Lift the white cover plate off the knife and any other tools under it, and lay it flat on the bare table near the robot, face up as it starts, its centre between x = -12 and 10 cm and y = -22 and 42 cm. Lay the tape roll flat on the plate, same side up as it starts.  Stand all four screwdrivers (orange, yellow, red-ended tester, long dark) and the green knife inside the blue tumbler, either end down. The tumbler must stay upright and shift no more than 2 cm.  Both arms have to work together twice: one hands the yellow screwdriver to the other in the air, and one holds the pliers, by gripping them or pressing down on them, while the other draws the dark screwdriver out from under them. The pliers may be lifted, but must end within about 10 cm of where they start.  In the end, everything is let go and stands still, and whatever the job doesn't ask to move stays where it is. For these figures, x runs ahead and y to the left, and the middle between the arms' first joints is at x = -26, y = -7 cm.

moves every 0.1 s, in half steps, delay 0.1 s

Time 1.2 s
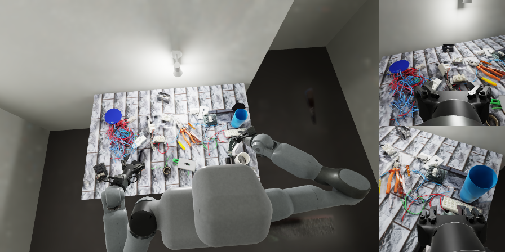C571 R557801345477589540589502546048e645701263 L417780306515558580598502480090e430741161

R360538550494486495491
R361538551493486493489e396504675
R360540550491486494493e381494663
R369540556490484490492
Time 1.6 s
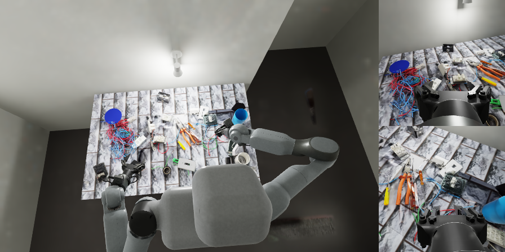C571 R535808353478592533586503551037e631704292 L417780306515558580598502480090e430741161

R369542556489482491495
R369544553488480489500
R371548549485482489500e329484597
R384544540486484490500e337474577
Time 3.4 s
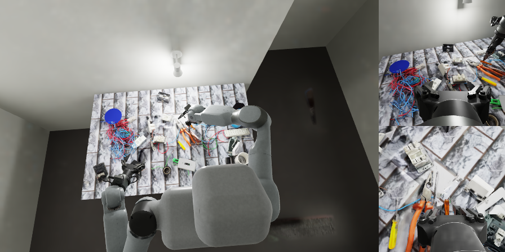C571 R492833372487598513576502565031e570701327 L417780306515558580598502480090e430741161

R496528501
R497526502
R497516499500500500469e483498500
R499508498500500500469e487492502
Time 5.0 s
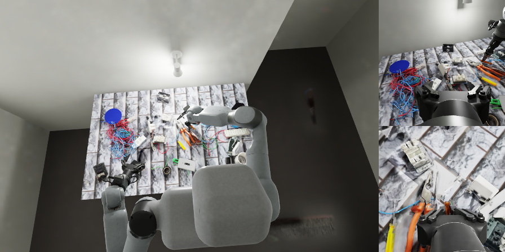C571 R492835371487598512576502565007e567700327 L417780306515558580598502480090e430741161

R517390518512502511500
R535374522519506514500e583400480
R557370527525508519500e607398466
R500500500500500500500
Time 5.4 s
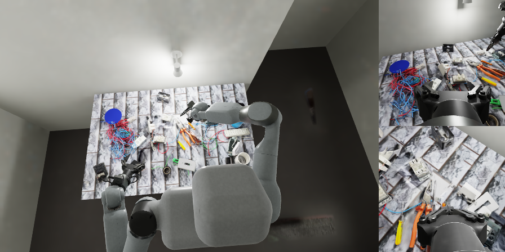C571 R495813374480595522577502564000e577687325 L417780306515558580598502480090e430741161

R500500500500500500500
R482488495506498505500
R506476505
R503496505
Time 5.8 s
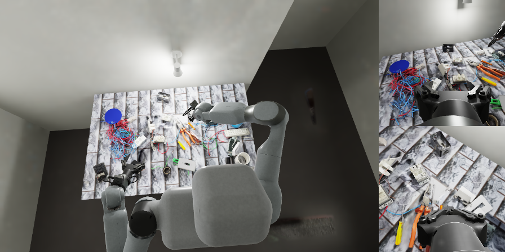C571 R495810375478594525577501564000e581682324 L417780306515558580598502480090e430741161

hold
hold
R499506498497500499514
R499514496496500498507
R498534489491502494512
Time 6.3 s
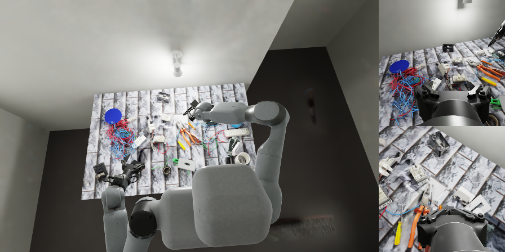C571 R496810375478594525577501564005e580682324 L417780306515558580598502480090e430741161

R495552482487502492507e452520511
R494560480486502490517e446526513
R496562481488502489513
R494546485490502492512
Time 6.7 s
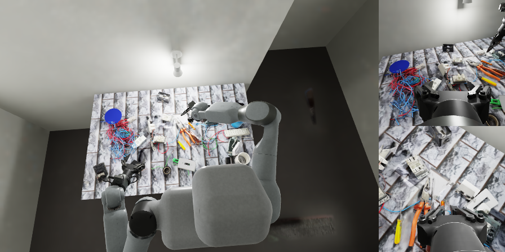C571 R495821372485597517579502562023e573686326 L417780306515558580598502480090e430741161

R497532488494502495506
R498516497
R501508497
R501504497
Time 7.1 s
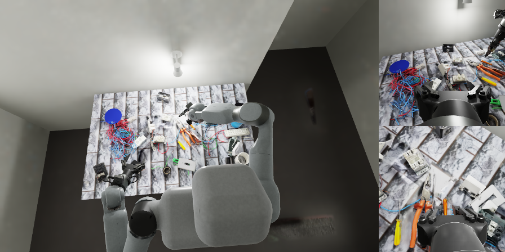C571 R495825371487598514579502561029e569690327 L417780306515558580598502480090e430741161

R502504496
R502504496
R502504499
R501502497
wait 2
R500508500
R497518499
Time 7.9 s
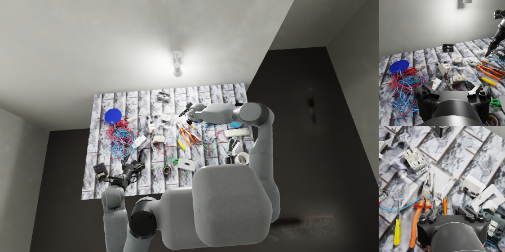C571 R495825371487598514579502561029e569690327 L417780306515558580598502480090e430741161

R493534500
R491546501
R493542500497500499500
R494532502
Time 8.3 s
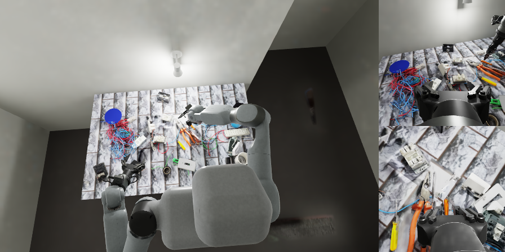C571 R494832371487598514579502561029e567695327 L417780306515558580598502480090e430741161

R493524505
R495522503
R497520502
R496518505
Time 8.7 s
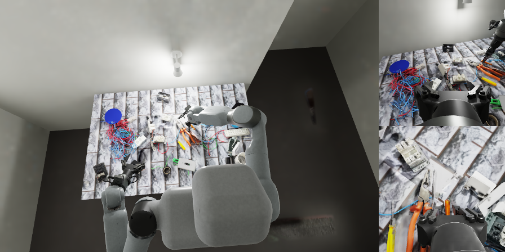C571 R493837371488598513580502561029e564699327 L417780306515558580598502480090e430741161

R498510504500500500471
R498504501500500500471
R500500500500500500482
R500500500501500502488
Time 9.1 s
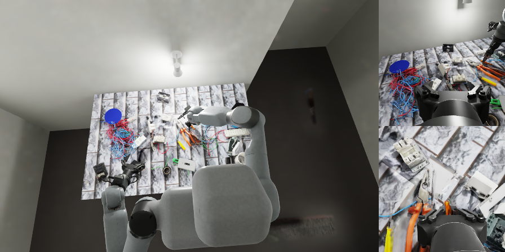C571 R493838372488598513580502561013e563700327 L417780306515558580598502480090e430741161

R500500500501500502488
R500500500500500500488
hold
hold
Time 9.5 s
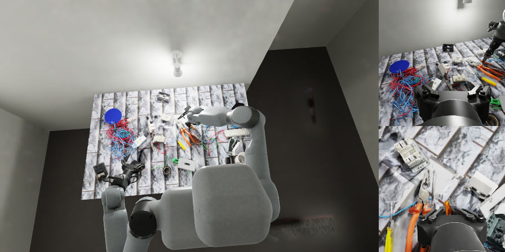C571 R493838372487598513580502561013e564700327 L417780306515558580598502480090e430741161

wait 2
R500488500
R500476500
R501444504
R502416511504500502490
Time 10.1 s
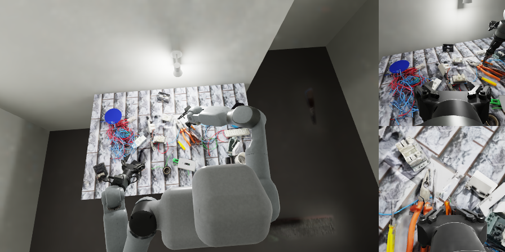C571 R493836370488599512579502561013e565697327 L417780306515558580598502480090e430741161

R515386521513502508490
R532370526520504515490
R553366532528506520490
R566368533532506522490
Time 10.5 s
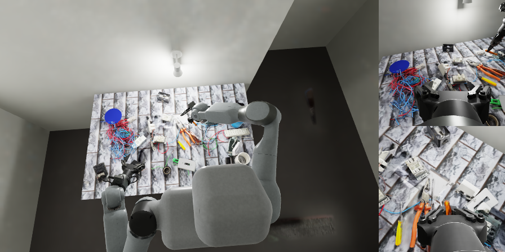C571 R497815374481596522580502560013e578684324 L417780306515558580598502480090e430741161

R573372525533506524490
R579376524534508525490
R585380517534508525490
R588380515534508525490
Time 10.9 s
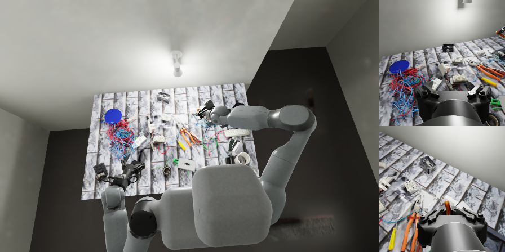C571 R511786380466581548582501558013e607673309 L417780306515558580598502480090e430741161

R594384513534508525490e646516384
R597388511534508528490e642538367
R607398507536510531490
R614402507537512530490
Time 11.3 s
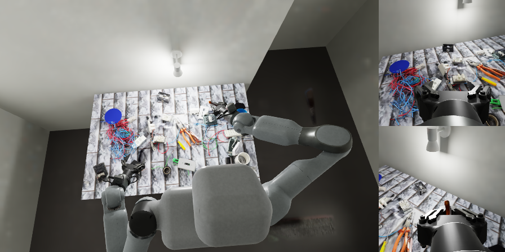C571 R527766382456562565583501556013e630676289 L417780306515558580598502480090e430741161

R625420502536512531490
R632428502540510533490
R644450501540512533490
R652466503537514533490
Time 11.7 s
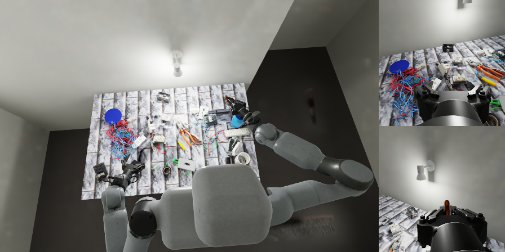C571 R548749382448530580584503554013e647692260 L417780306515558580598502480090e430741161

R631498500530512526490
R610524498524510520490
R558540497511504509490
R523546499
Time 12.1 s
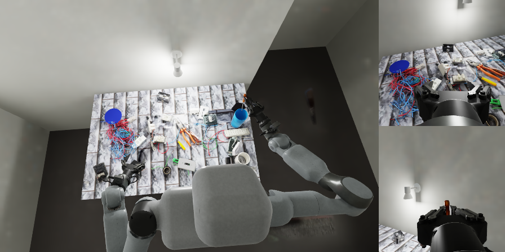C571 R573748381451502587587507549013e650701246 L417780306515558580598502480090e430741161

R497522499
R498508501
hold
hold
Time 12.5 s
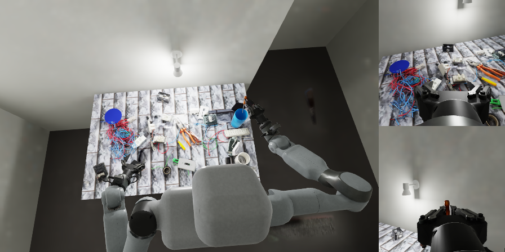C571 R573751381450503587587507549013e649698251 L417780306515558580598502480090e430741161

hold
R501510502
R499520503
R497550499
R496570498
R494594492
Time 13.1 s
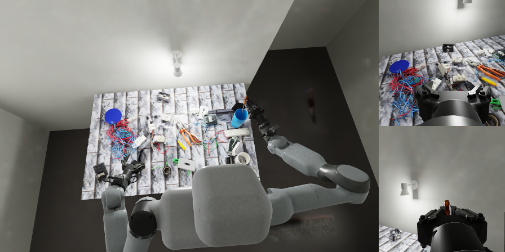C571 R573757382451501587587507549013e648697258 L417780306515558580598502480090e430741161

R497584488
R507574486e499560488
R512588482e499574481
R513604479e495592475
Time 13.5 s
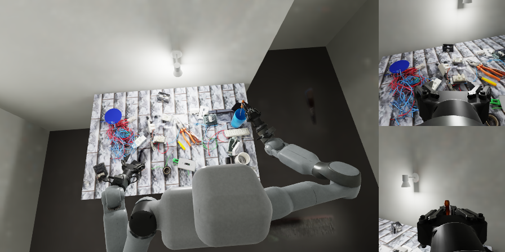C571 R572765381450502587587507550013e647703261 L417780306515558580598502480090e430741161

R513610477e491598470
R518614476e488602465
R520606476e487592463
R520592479e486578466
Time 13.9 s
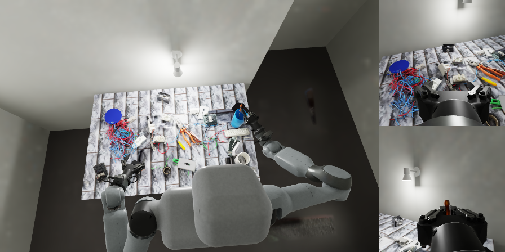C571 R573780380449501586586506551013e646716257 L417780306515558580598502480090e430741161

R513566484
R503536491
R499514496500500500518
R499504498500500500518
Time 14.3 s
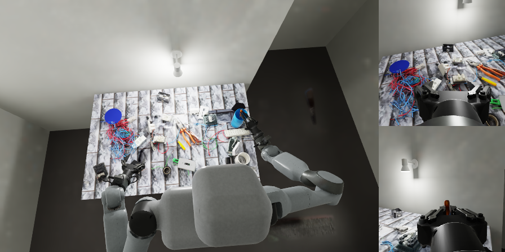C571 R575789377451503587587507549014e645725254 L417780306515558580598502480090e430741161

R498498501502500499515
hold
hold
hold
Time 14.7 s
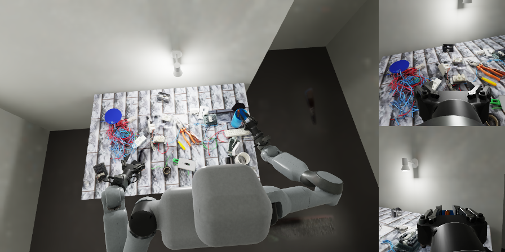C571 R575790377451503587587507549029e645725254 L417780306515558580598502480090e430741161

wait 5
R499496498496498498500 L507502500499504503500
R499492498492496496500 L513504498496508505500
R501476494482492488500 L534510496492518510500
R500464493475490481500 L548516496489526515500e420456511
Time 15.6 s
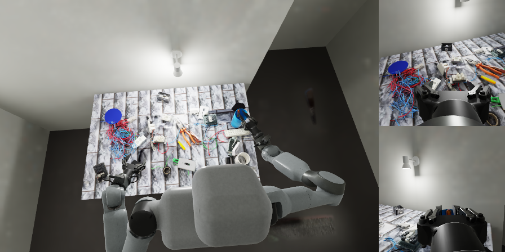C571 R574790376449510585586507551029e646721253 L419781306516560579597505476090e426740162

R500448486469484475500 L566522494485536520500e389444529
R496444476464478472500 L578526490482542524500
R495444465467472467500 L583526490481546525500
R491450455470470467500 L584524491481546525500e339420619
